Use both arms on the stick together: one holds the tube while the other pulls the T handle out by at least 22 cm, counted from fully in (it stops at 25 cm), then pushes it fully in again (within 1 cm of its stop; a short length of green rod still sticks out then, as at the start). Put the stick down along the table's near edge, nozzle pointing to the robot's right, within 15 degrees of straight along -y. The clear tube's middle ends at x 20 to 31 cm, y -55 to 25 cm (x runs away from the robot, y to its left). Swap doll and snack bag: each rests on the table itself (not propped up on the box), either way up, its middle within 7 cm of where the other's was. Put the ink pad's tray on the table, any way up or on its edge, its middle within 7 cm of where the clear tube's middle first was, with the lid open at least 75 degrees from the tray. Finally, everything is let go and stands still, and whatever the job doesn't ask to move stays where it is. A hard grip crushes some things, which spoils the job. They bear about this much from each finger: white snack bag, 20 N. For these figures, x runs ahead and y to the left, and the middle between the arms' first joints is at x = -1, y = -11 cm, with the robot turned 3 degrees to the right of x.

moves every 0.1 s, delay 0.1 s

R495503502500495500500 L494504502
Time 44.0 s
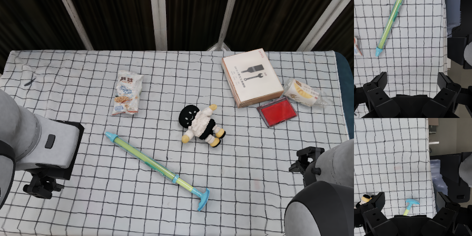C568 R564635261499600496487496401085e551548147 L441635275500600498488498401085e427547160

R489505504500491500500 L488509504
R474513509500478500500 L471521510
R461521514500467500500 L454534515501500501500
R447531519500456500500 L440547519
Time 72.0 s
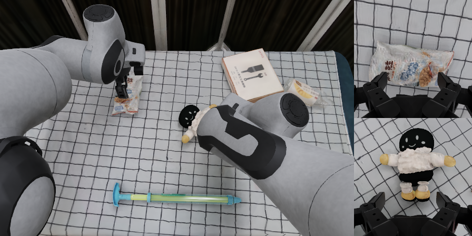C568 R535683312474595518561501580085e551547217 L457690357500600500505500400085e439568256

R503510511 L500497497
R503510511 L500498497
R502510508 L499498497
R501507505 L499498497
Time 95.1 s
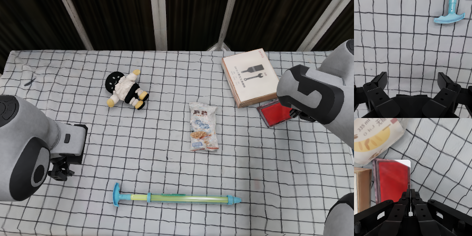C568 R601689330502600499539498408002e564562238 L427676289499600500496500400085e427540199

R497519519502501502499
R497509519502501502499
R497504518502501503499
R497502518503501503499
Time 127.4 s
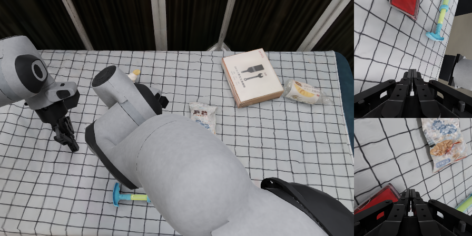C568 R493694307538590477579456456002e521570236 L423683298526577441524436427001e429557246

R497506505489554496500 L510505502
R497505506488554498500 L521512505500501500499
R497504506487554500500 L531518508500502500499
R496504505486552501499 L539524510
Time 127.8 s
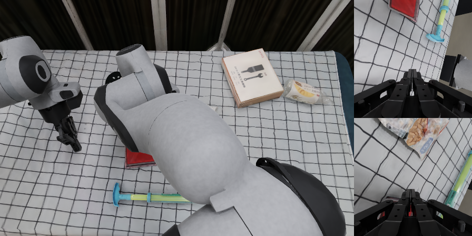C568 R495695308521584450534446423002e523579245 L427684299525577442522437425001e430558246

R495505505487551502499 L544529512499501500499
R492508503489540503499 L546532514
R491510501491529504499 L546533515498500500499
R488507499493516504499 L542531516
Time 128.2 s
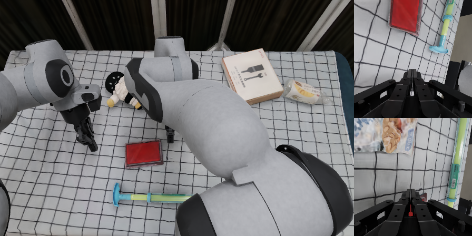C568 R497698309496579439498439421002e528584250 L439690300522578441519438424001e433560249

R485504498495508504499 L538528518
R484501498497504505499 L530524517
R484500499497503505499 L523521515499497499499
R485501499498502505499 L515518513499497499499
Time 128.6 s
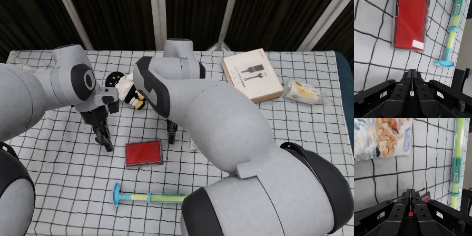C568 R497700309493578438493438422002e529586252 L448696302520578441518438424001e436563252

R485503499498502505499 L510516511499497499499
R486505499498502505499 L508515510498496499499
R486507499498502505499 L508515509498496499499
R485508500498502505499 L508515509498497499499
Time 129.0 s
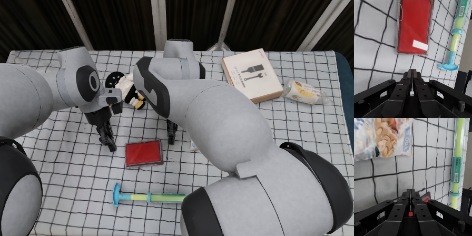C568 R497700309493578438492438422002e529586252 L449698302520578441518437424001e437565254

R485508501498502506499 L507515510499497499499
R485508501499502506499 L507515510499497499499
R485507502499501506499 L508514510499497499499
R485506502499501506499 L508513509499497499499
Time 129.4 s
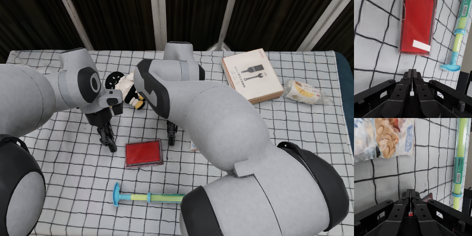C568 R497702308493578438492437423002e529587252 L449700302520578441519438424001e437566254

R485504502499501506499 L508512509499497499499
R485503502499501506499 L508511509499497499499
R485502502499501506499 L508510509498497499499
R485502502499501506499 L508509509498497499499
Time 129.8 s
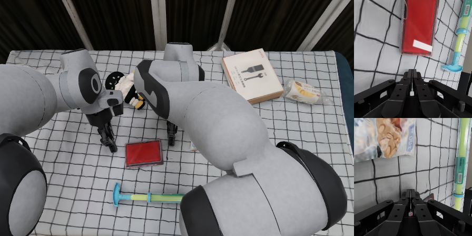C568 R497703308493578438492437423002e529588252 L449701302520578441519438424001e437567255

R485502502499501506499 L506508508498498499499
R485502502499501506499 L504506505
R488502501499501505499 L501502502
R492503500499500504499
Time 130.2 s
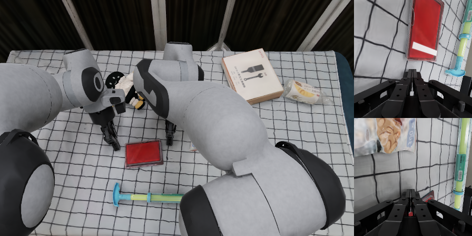C568 R496703309491578438492437423002e529588253 L451703304522577440519436425001e438569257

R493503500499500504499
R494503500499500503499
R494503500499500503499
R495503500
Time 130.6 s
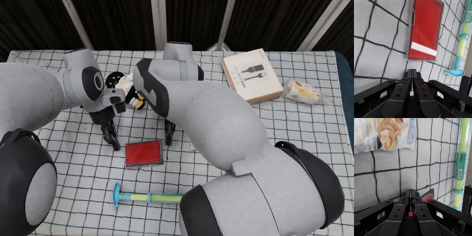C568 R495703309490577437493437423002e529588253 L451703304522576440520436426001e438570258

R495503500
R495503500
R495503500
R495503500
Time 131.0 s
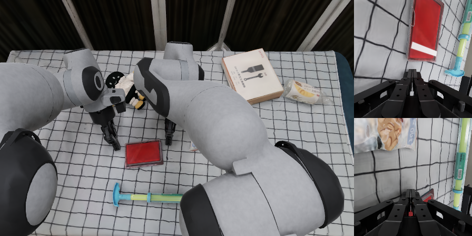C568 R495703309489577437493436423002e529589253 L451703304523576440520436426001e438570258

R495503500
R495503500
R496503500
R496503499
R496503499
R496501499 L500499500
R496500499 L500498500
R497497499 L500497500
R497495498 L501495500
R499495498500501501499 L504495500
R501495497 L507495500501501500499
R501496498 L510496501
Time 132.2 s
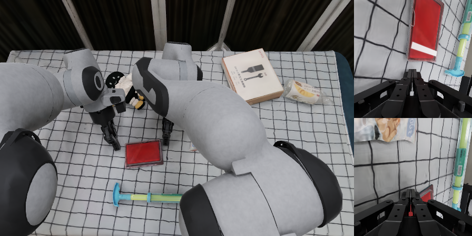C568 R492703309488576437494436424002e529589253 L451703304523577440520436426001e438570258

R499497497 L514496501
R498497497 L516496500
R496497497 L517496500
R497496497 L516496498
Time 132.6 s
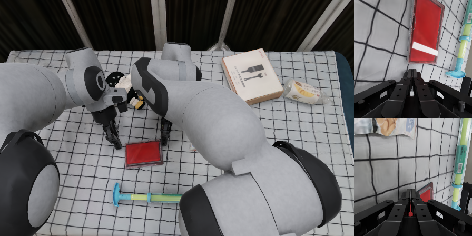C568 R490703308486576437495436424002e529589253 L453703305522578441519437425001e439570258

R499496498501501498499 L514496497
R500493498504501498499 L513493496503500500499
R500490498507501498499 L513491495506500500499
R500486497513501499499 L513487494511500501499
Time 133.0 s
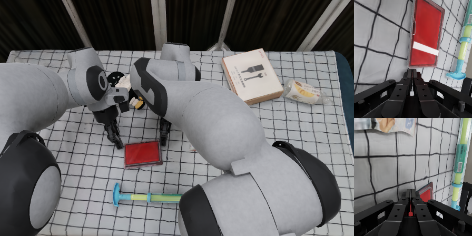C568 R490703308486576437495436424002e529589253 L453703306521578441519438424001e439569257

R500482496518501500499 L513482491515500501499
R500478492522500500499 L513478486518500501499
R501473484522499500499 L514474481519501501499
R502470477523499500499 L515471476521501501499
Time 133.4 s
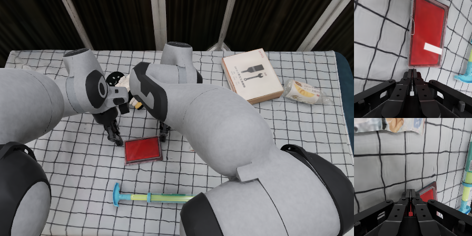C568 R489702313484587453494451413002e529579247 L453702308519589457522454414001e440562250

R503469473524499501499 L515470474522502500499
R503470471524499501499 L516471473523502500499
R504471469524498502499 L516472472522502500499
R504473468523498502499 L516475472522503499499
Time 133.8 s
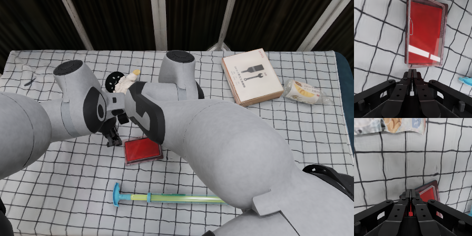C568 R489698312483596476494475403002e530566237 L453697306515597481524477406001e439552237

R504474467522499502499 L515477473521503499499
R503478468518499502499 L514481476518504499499
R502481470514499502499 L513484478514504500499
R501486474509498502499 L512489482508504499499
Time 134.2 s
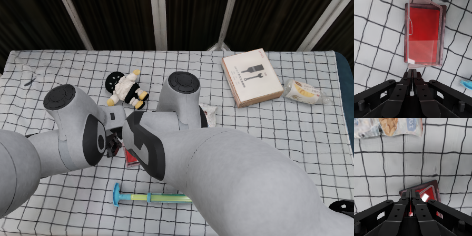C568 R490695309482598495494494400002e531558229 L454694303514599499525496403001e438547228

R501489478505498501499 L512493486504504499499
R500491482502498501499 L512495489501504498499
R500492484 L512496491500504498499
R500492484 L511496492500504498499
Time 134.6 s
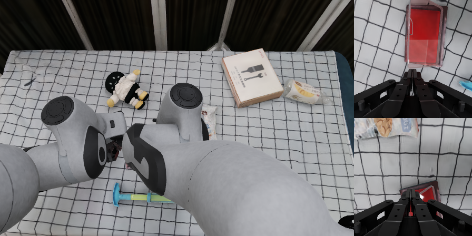C568 R490694307481598500494499400002e532556226 L454693302513599504525501403001e438546225

R500492484 L511496491500504499499
R500491484 L511496491500504499499
R500491484 L511496491500504499499
R500491484 L512496491500504499499
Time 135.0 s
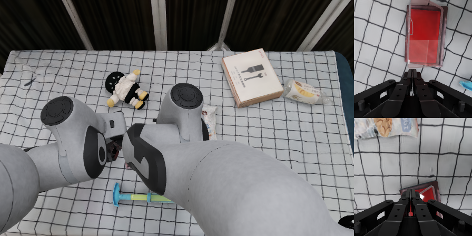C568 R491694307481598500494499400002e532556226 L454693302514599505524501403001e438546225

R499491485 L511496492500503499499
R497492488 L509495494
R495493492 L507495496
R494495496 L506495498
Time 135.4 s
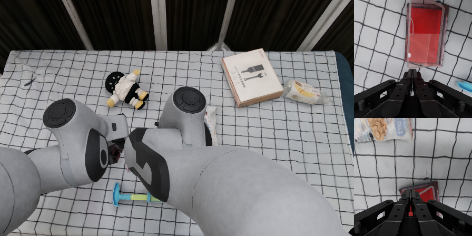C568 R492693304481598500495499400002e533554224 L455693300514599504522501402001e438545224

R493496498 L506496499
R493497498 L506496499
R493498498 L506496499
R493498498 L506496499
R493498498 L505496499
R493498498 L505496499
R493498499 L506496499
R493498499 L506496499
R493497499 L506496499
R493497499 L506496499
R495497499 L503496499
R498498499 L501496499
R504498501 L494496497
R511498502 L487496496
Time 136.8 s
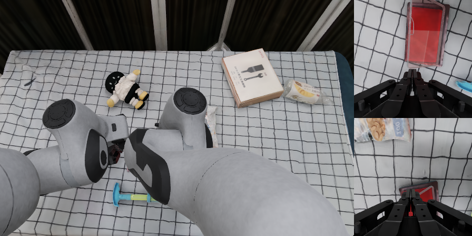C568 R492693304481598500495499400002e533554223 L455693300514599504522501402001e438545224

R522492504 L477496494
R533487506 L468496493
R544471508 L465498492493500499499
R551458507 L466499491487501499499
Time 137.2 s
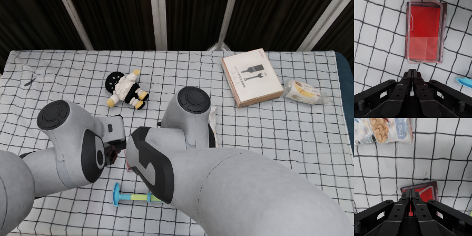C568 R495690305480598501496501400002e536552221 L451693299515599504521500402001e437545223

R556449501499499498514 L476500492476503499514
R558447494499498497500 L483499498468504499508
R567452478499495494521 L489501504463504500517
R575459464499493492510 L489508509461503502506
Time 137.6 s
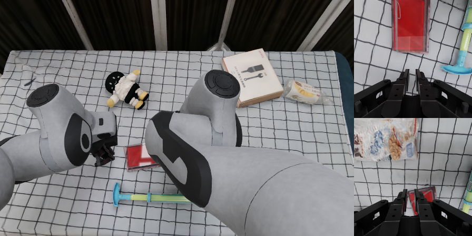C568 R508675306480598501497501400016e544546212 L450689294519595477515474405009e436547227

R583464453499492490526 L489516510462503504523
R586467447500492490519 L488522510463504505517
R587467444500491490537 L488523509463504505530
R587467443500491490526 L487520509464504505519
